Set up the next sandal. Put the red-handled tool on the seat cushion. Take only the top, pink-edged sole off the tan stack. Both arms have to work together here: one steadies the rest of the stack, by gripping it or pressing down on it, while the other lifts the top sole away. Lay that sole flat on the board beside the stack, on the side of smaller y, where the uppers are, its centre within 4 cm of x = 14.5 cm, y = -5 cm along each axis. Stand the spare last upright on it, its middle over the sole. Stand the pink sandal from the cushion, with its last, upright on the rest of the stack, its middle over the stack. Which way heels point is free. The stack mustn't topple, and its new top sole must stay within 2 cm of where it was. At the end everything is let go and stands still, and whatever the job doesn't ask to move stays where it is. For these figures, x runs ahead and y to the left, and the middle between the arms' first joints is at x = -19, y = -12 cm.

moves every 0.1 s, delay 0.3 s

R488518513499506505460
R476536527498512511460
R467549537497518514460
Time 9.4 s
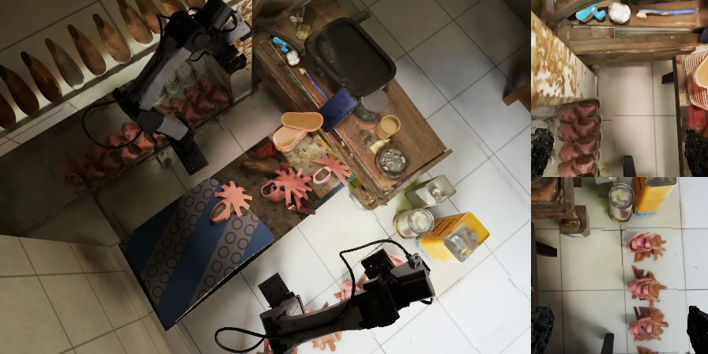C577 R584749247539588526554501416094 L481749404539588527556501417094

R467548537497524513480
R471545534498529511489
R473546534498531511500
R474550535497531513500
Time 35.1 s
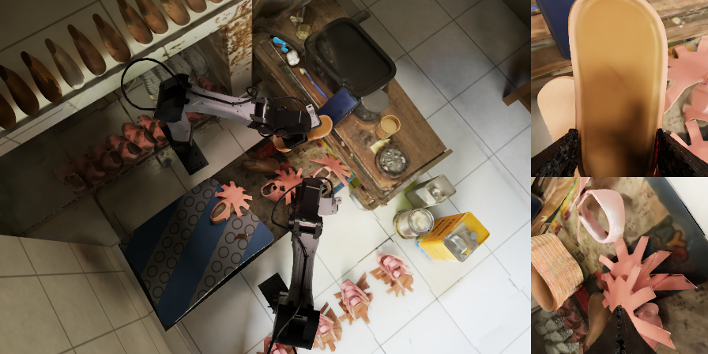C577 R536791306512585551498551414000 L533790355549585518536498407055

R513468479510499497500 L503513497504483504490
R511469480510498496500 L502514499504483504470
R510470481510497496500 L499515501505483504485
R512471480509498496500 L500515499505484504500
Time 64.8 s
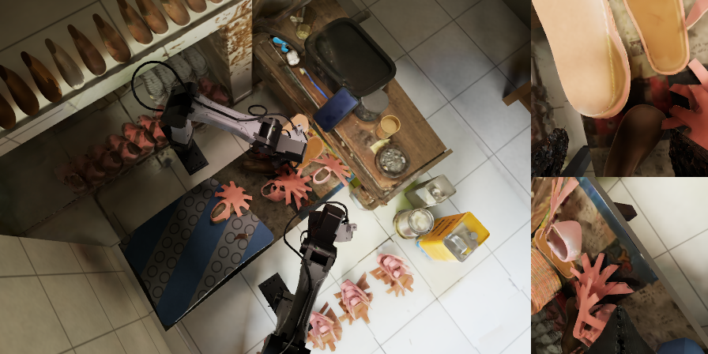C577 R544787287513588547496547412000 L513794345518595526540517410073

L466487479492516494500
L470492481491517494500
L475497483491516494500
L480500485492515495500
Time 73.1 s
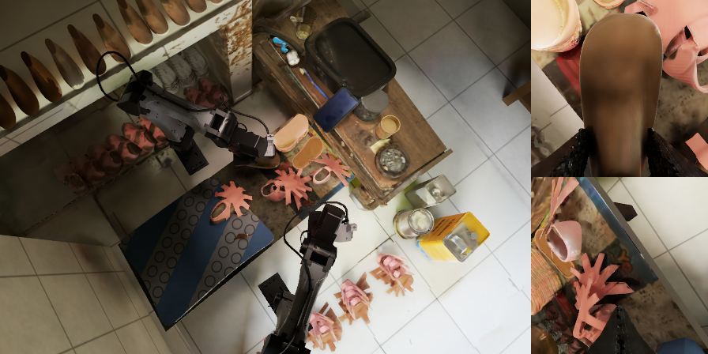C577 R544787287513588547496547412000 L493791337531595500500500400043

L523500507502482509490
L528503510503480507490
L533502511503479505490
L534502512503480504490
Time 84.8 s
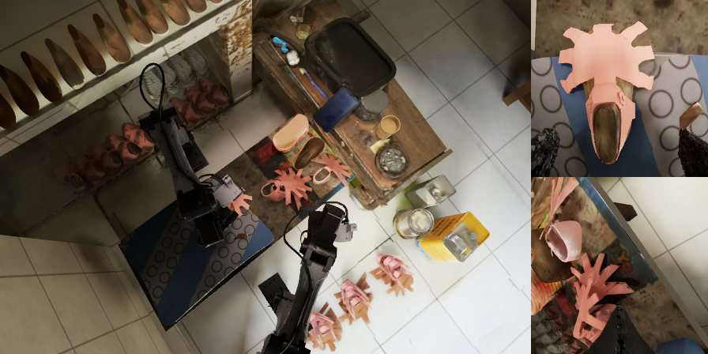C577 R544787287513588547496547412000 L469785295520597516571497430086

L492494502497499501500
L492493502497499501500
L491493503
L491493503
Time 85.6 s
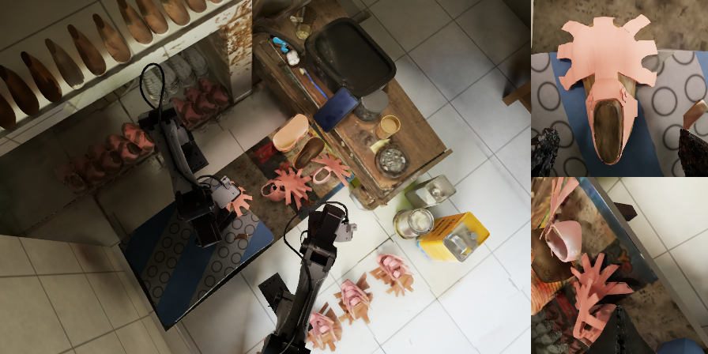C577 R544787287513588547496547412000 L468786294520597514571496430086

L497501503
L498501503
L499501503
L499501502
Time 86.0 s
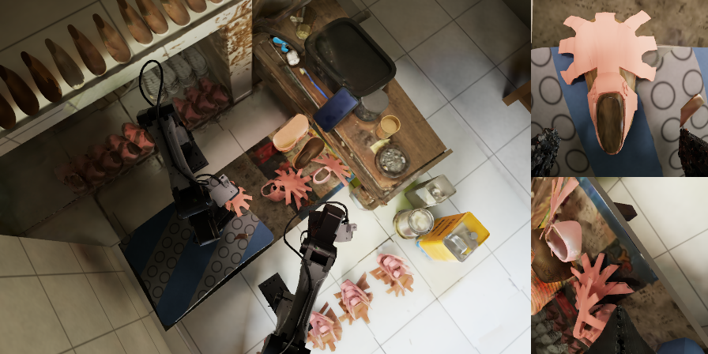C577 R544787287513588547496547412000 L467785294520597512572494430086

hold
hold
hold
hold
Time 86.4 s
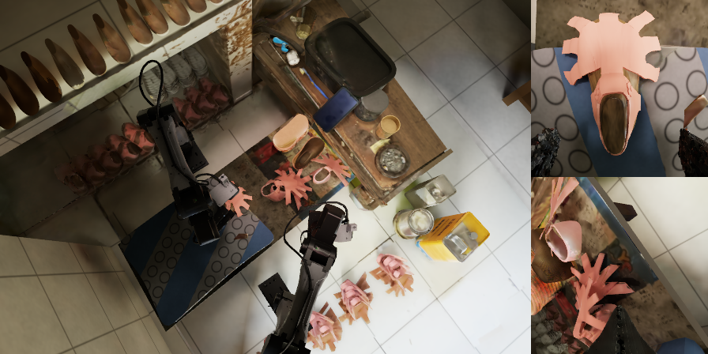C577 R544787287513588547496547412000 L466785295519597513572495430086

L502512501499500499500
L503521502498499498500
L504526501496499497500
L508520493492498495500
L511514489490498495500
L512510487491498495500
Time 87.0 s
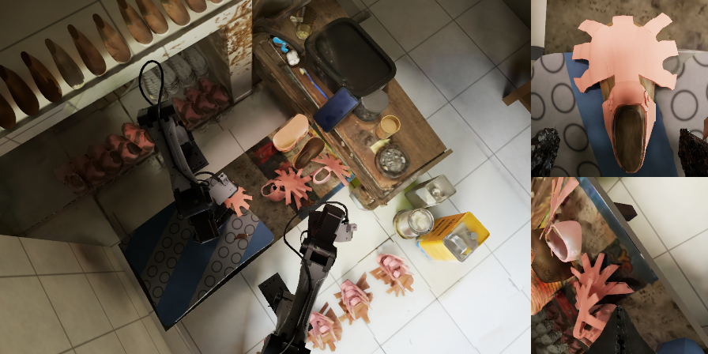C577 R544787287513588547496547412000 L465790298517597517572500430086

L512508488492499495500
L512507489493499496500
L511507491494499496500
L512506492494499496500
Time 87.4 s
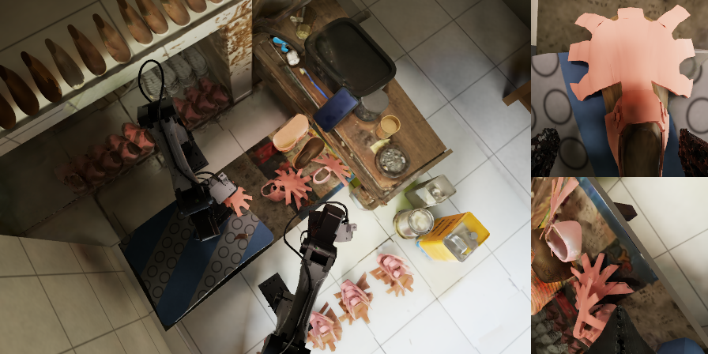C577 R544787287513588547496547412000 L465796299518597515572497430086

L512506493495499496500
L512504493495499496500
L512501492495499496500
L511499493495499496500
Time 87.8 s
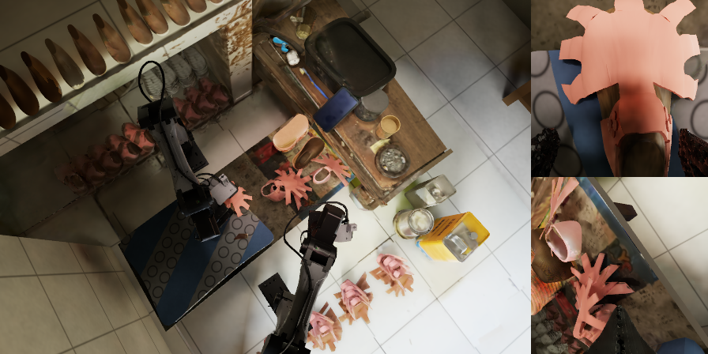C577 R544787287513588547496547412000 L465799298518597514572496430086

L511498493496499497500
L511498494496499497500
L511497494496499497500
L509497495497500497500
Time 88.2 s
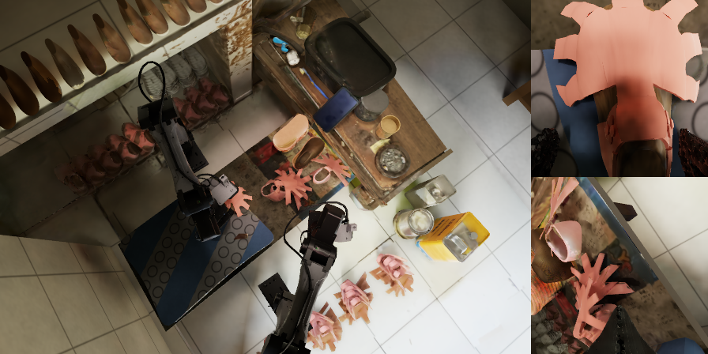C577 R544787287513588547496547412000 L465800298519597513572495431086

L506497495498501497500
L504497497
L503498498
L502498499
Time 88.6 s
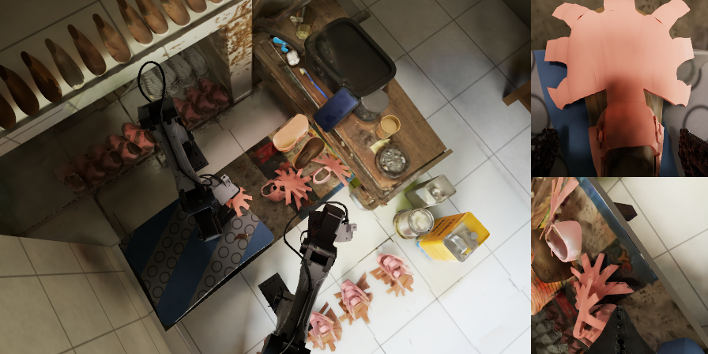C577 R544787287513588547496547412000 L467800297519598511573493432086

L501498500
hold
hold
hold
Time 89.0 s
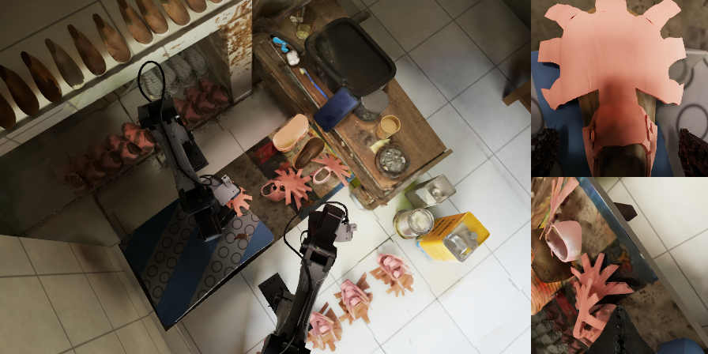C577 R544787287513588547496547412000 L467800296521597510572491431086

hold
hold
L500500499500500500460
L500500500500500500460
L500500500500500500460
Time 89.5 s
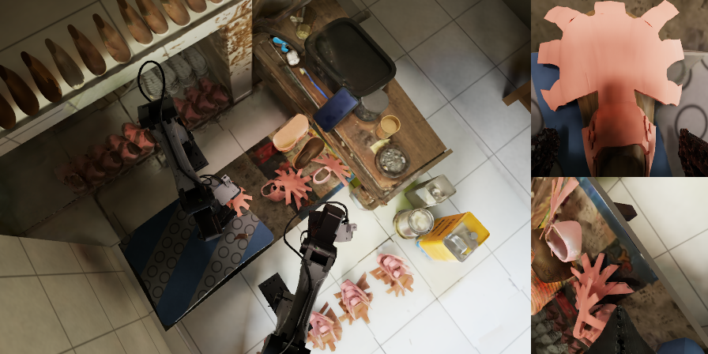C577 R544787287513588547496547412000 L468800296522597510572491431086

L500500500500500500460
L500500500500500501460
L500500500500500501460
L499500500500500501460
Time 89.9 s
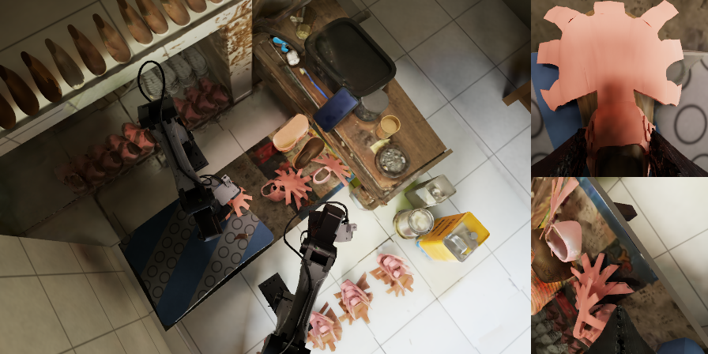C577 R544787287513588547496547412000 L468800296522597510572491431044

R500499499498494495500 L499488500
R501497498495489491500 L499476500
R502497497493485487500 L499462500
R501496496492483485500 L499454502
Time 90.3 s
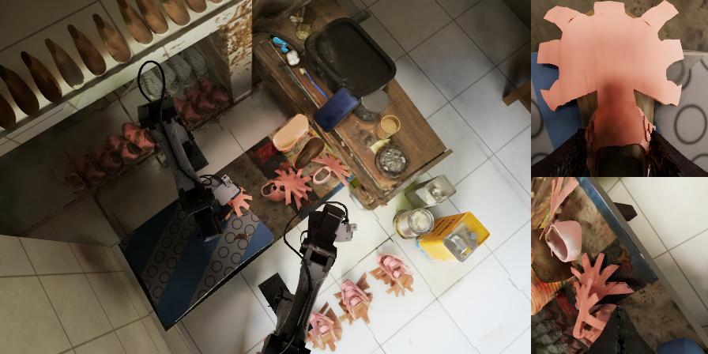C577 R544787287513588547496547412000 L468800296522597510572491431044

R502495497493484486500 L497457506
R503495496492483485500 L500461516503500502490
R503494495491482483500 L504464524504500503490
R503494495491481483500 L514474534504499503490
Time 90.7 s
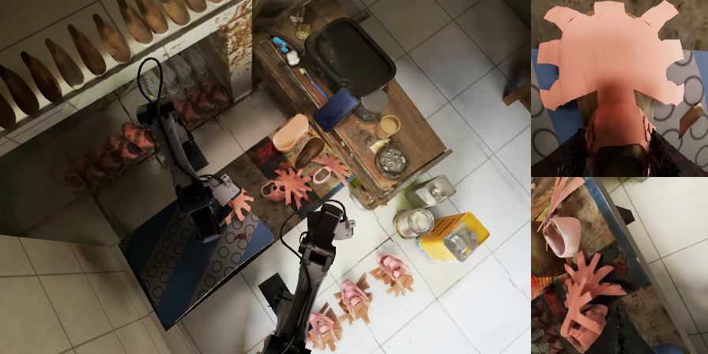C577 R544787287515588545510543411000 L469789294523597506572487432044

R503494495491482483500 L520481539503500502490
R504494495492485485500 L519490538502501502490
R504493496492485485500 L519496536502503502490
R504493496493486486500 L520503535502504503490
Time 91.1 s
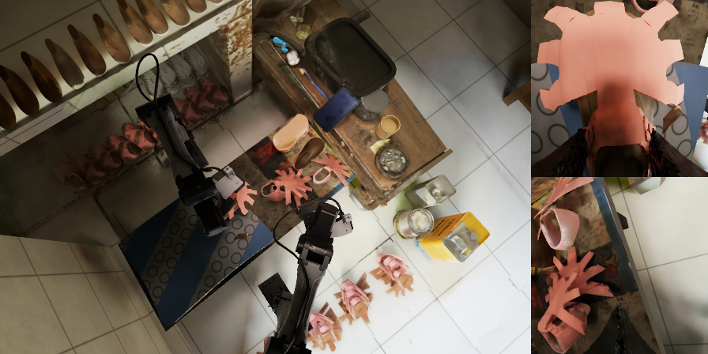C577 R544786286520589541529535411000 L473779299523597508573488433044

R504493497493485486500 L523507536502504503490
R503494497494489489500 L516506523501504503490
R503493497495489488500 L517505519499505501490
R503492497494488488500 L521505520498505500490
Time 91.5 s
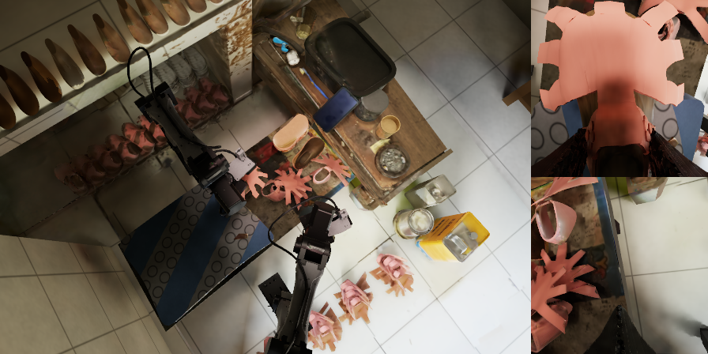C577 R545786285525589539544525414000 L482776311522597510575490434044

R503491497494487487500 L526505526497504500490
R503491497495489489500 L521504520497502499490
R503491497496489489500 L521504517497504499490
R503490497495488488500 L523504518497505499490
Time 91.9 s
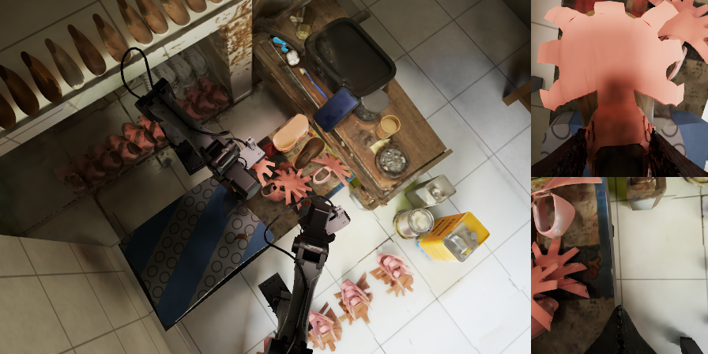C577 R545786284529588537555516418000 L488778320520597512574493433044

R503490496495487486500 L528505524497504499490
R502491497496489489500 L523504518498503499490
R503493497497493492500 L524505516498504499490
R503495497498496494500 L528507516497504500490
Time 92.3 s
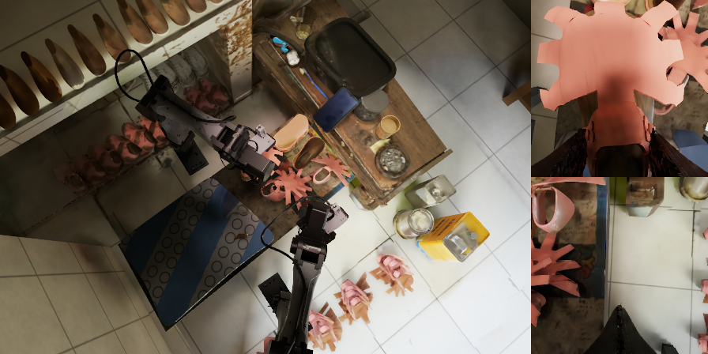C577 R545785284532588536564508423000 L495778330519597512574494433044

R502496497498497496500 L535508522497503499490
R501496497498498496500 L531507516497503499490
R501496498499498497500 L533503513497504497490
R501496498 L537501514496505496490
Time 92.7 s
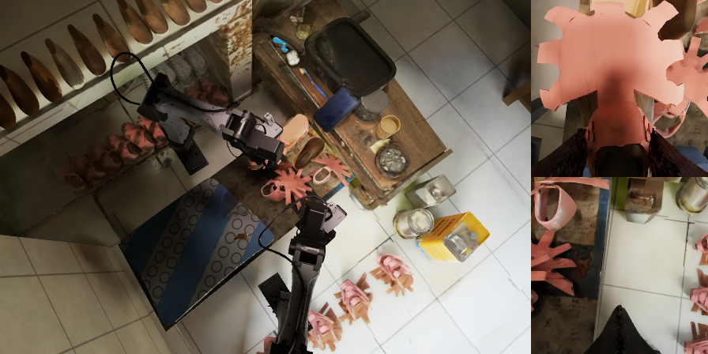C577 R546784284535586536569503427000 L500779339518598512574495433044

R501497499 L542501520496504496490
R501498499 L536502516497502496490
R500499500 L535503516497503496490
L534503514496504496490
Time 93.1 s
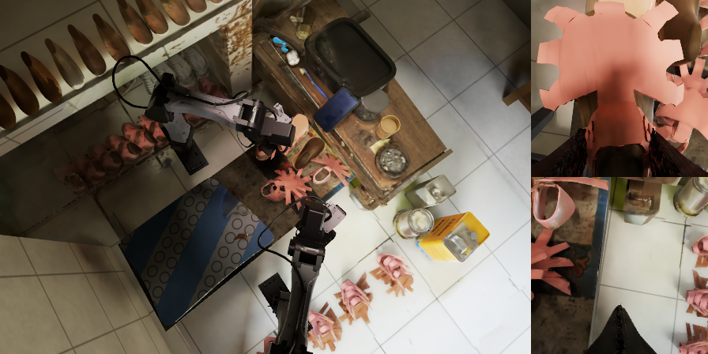C577 R546783283536586536570501429000 L507780347517598512574496433044

L536503515496503496490
L535504517497502496490
L528503508497502496490
L523506502497503496490
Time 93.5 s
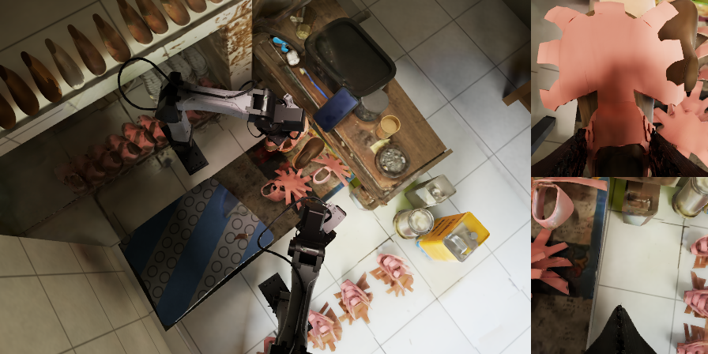C577 R546783283537586536570500429000 L513781354516598512574496433044

L521509499497502495490
L520512500497501495490
L520514501497501496490
L517517501497501498490
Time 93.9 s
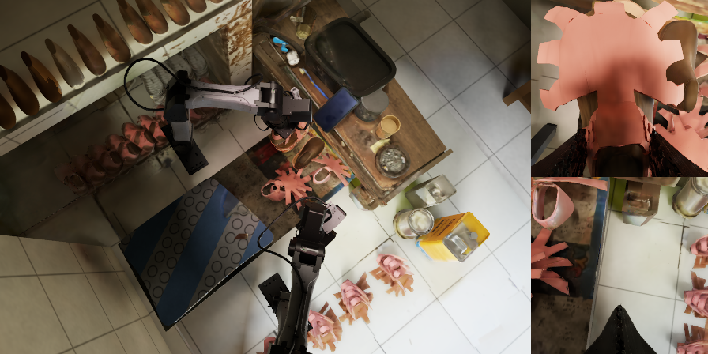C577 R546783283537586536570500429000 L518782358516598512573496432044

L515520501497501499490
L514520501496500499490
L514520501496500498490
L513516500497500498490
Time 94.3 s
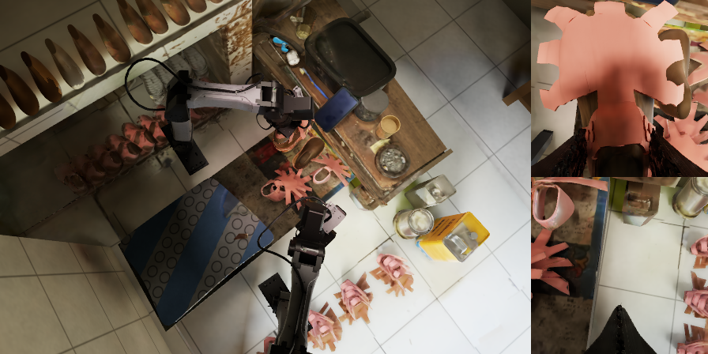C577 R546783283537586536570500429000 L520783360519597512572494431044

L512514498497500498490
L512512496497500498490
L511511497497500498490
L510512497497500499490
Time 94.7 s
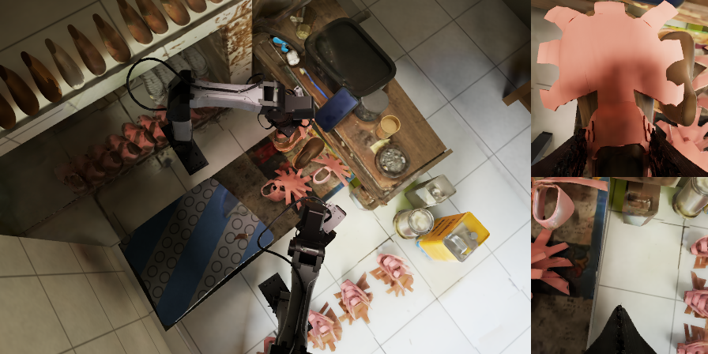C577 R546783283537586536570500429000 L521786361519598511573494431044

L510512497497500499490
L509510497
L506506498
L504501499
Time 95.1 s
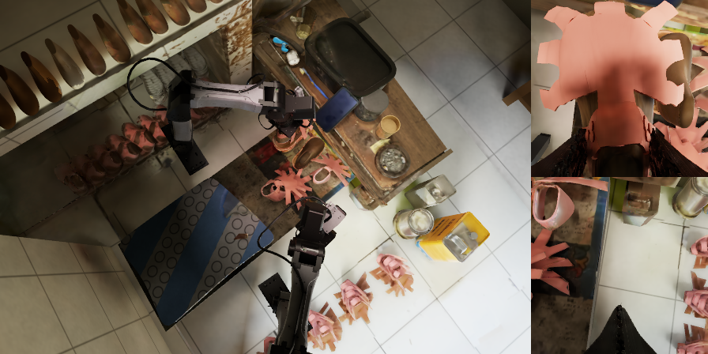C577 R546783283537586536570500429000 L522786361519598511572493431044

hold
hold
hold
hold
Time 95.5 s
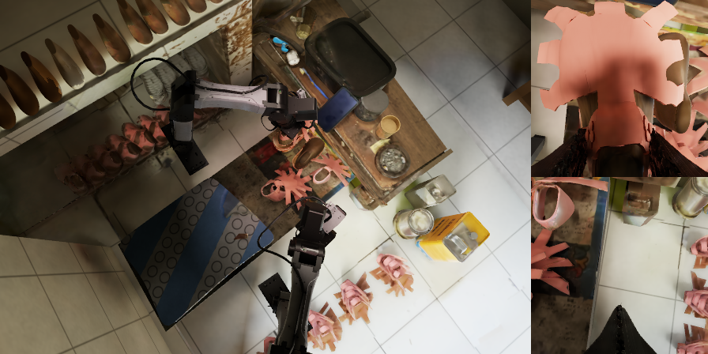C577 R546783283537586536570500429000 L524789360520598509572491431044

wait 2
L498506500
L498511500500501500490
L498514500
L500508501
L503504501500501497490
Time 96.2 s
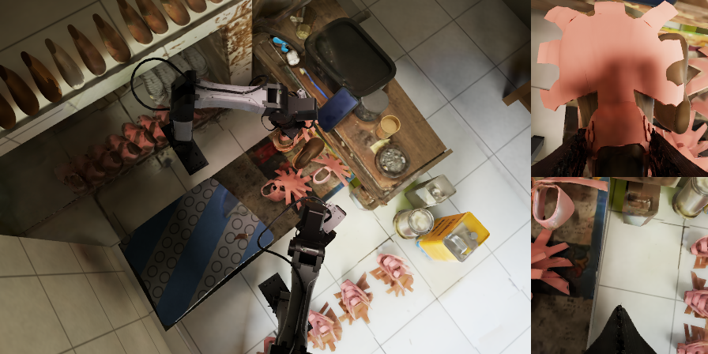C577 R546783283537586536570500429000 L524790360520598509572492431044

L504503500500501497490
L503505500
L502505499
L501507499
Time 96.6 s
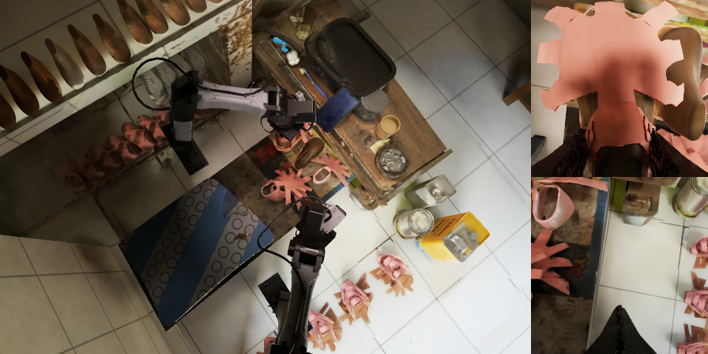C577 R546783283537586536570500429000 L523794360518598509572492431044

L500506499
L500505499
L500505499
L500505499
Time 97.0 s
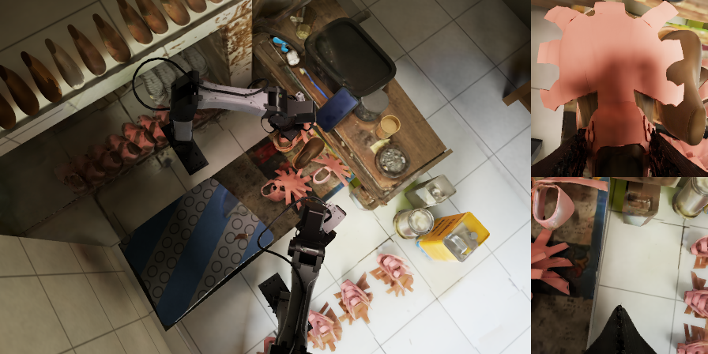C577 R546783283537586536570500429000 L524795360520598509572491432044

L500505499
L500505499
L500505499
L500505499
L500505499
L500505499500502500526
L500505499500502500526
L500505499500502500523
L498503499
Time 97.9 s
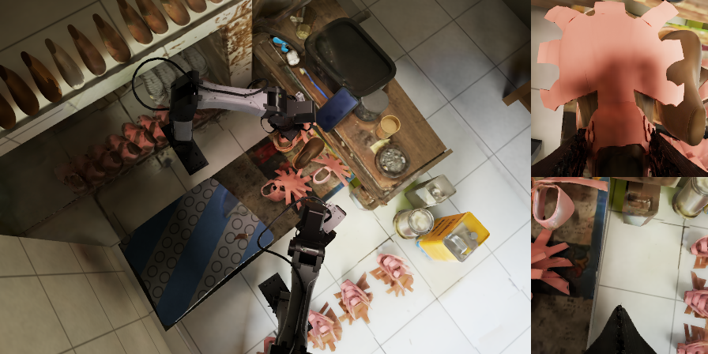C577 R546783283537586536570500429000 L524795360520598509572491432045

L497501499
L497501499
L494485496
L492469494
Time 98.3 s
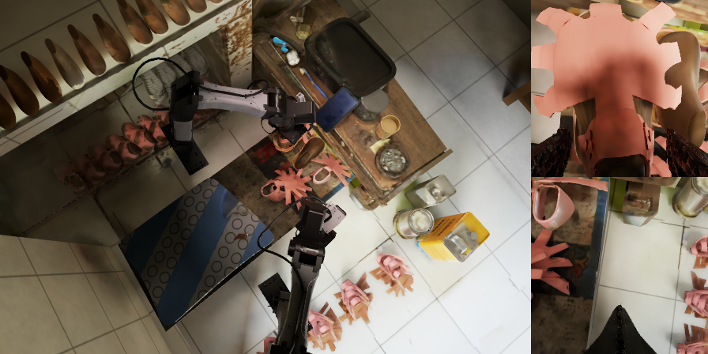C577 R546783283537586536570500429000 L524796360521597509571490431068

L486452488
L482439483
L469444490501500499500
L458452500502500499500
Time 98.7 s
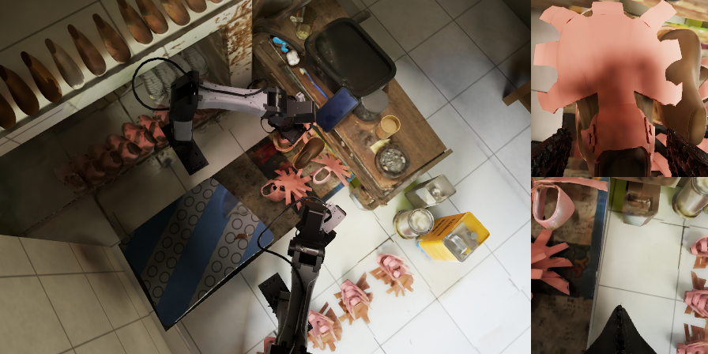C577 R546783283537586536570500429000 L524794360520598508571491430068

L453467517503500500500
L454479524504501501500
L457491529505502502500
L469496520504502503500
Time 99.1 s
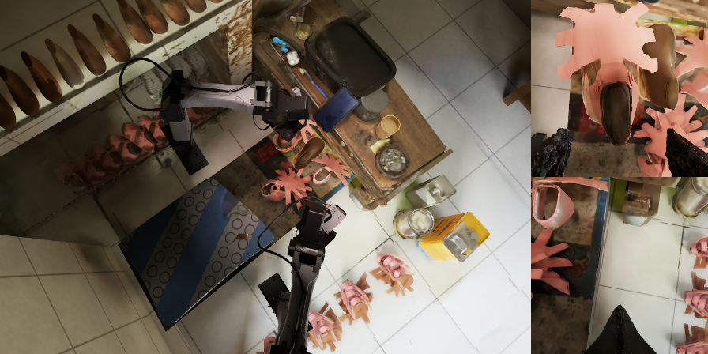C577 R546783283537586536570500429000 L519779357525596508569488429068

L475495515504503502500
L480494513504503501500
L479494514504502500500
L480493513503502500500
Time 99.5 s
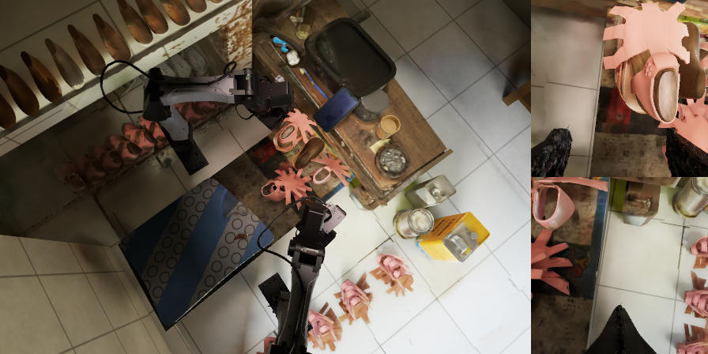C577 R546783283537586536570500429000 L508776365525596510569490428068

L482493511503502500500
L485494509503502500500
L485495507
L485495507
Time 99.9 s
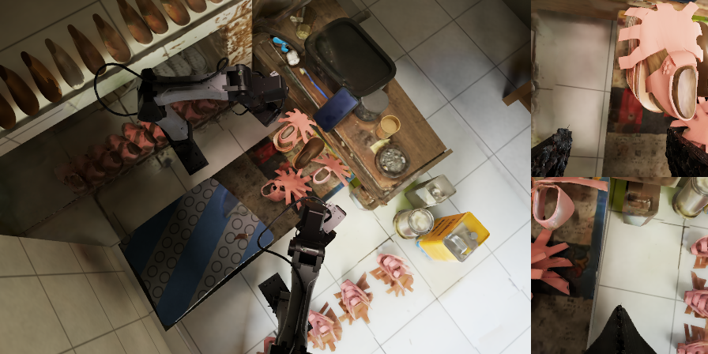C577 R546783283537586536570500429000 L504775369525596512568491427068

L486495507
L487495506
L489496503
L490496501
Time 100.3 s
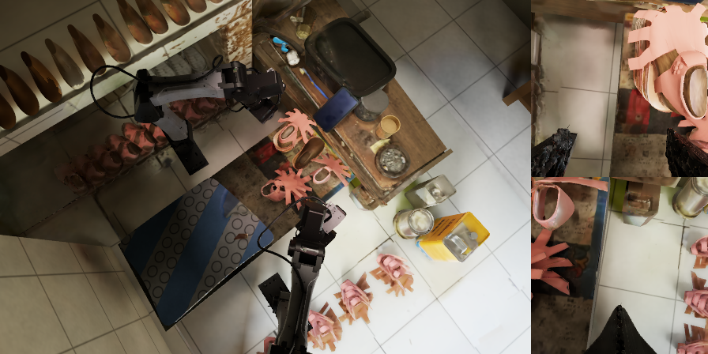C577 R546783283537586536570500429000 L502775371526596513567492426068

L491496499
L491496499
L491496499
L491496499
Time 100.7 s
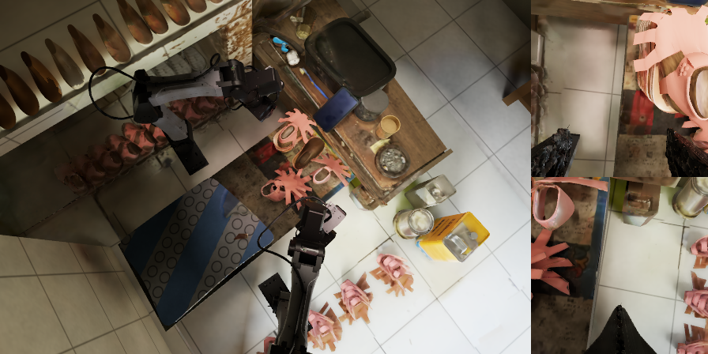C577 R546783283537586536570500429000 L501774372526596513566492426068

L492497499
L495498500
L498500500
hold
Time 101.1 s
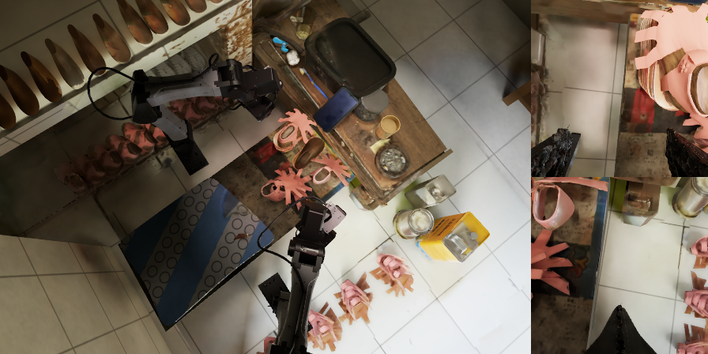C577 R546783283537586536570500429000 L499774372526596513566492425068

hold
hold
hold
hold
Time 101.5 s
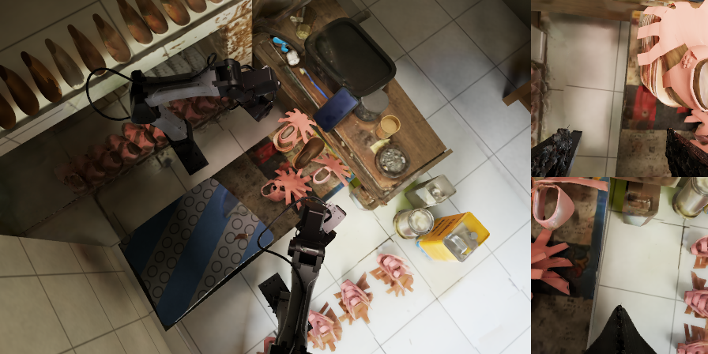C577 R546783283537586536570500429000 L498773372525596513566493426068

hold
hold
hold
hold
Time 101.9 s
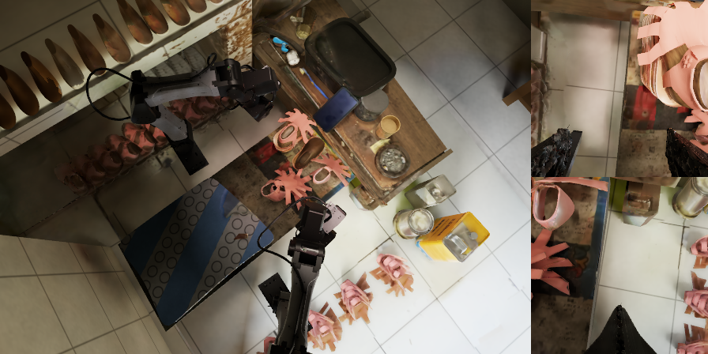C577 R546783283537586536570500429000 L498773372525596513566493426068

hold
hold
hold
hold
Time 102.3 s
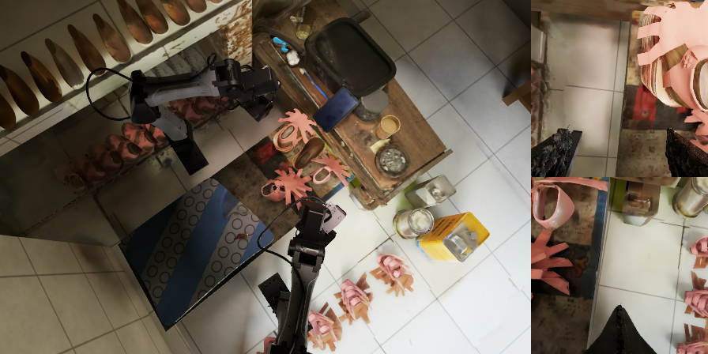C577 R546783283537586536570500429000 L498773372525596513566493426068

hold
hold
hold
hold
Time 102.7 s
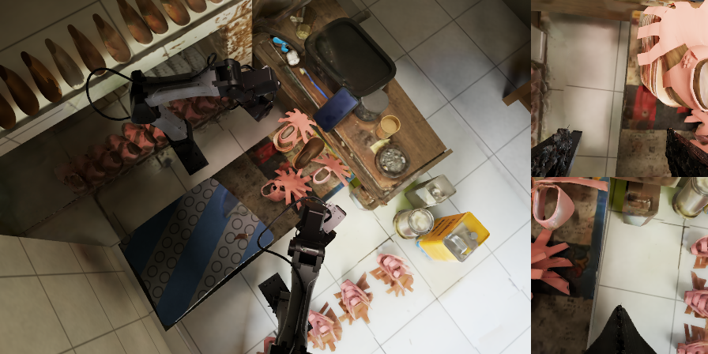C577 R546783283537586536570500429000 L498773372525596513566493426068

done
